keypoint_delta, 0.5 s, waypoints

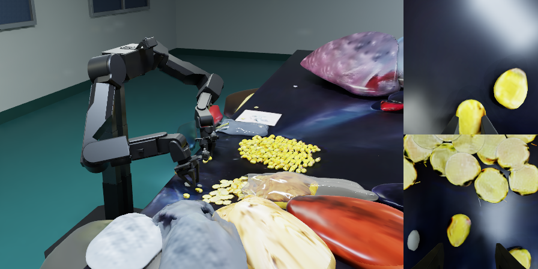R -28 744 1495, 39 91 -13, -30 -1 -95, 39. L 34 776 1825, 12 94 -32, -94 0 -34, 15. Camera 790, 0 34 94, 100 0 0

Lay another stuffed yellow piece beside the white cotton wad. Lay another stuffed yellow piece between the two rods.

R513497505505497502499499494 L500499500504500501495500498
